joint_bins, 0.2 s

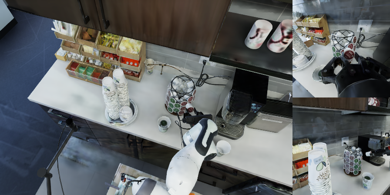R joints 3 -27 -18 -155 102 144 52, 514 -34 240, 83 45 -34, 46 -89 -4, 47. Camera -126 11 1337, 49 19 -85, 36 -93 0

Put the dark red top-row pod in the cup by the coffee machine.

120 130 129 130 94 133 161 107
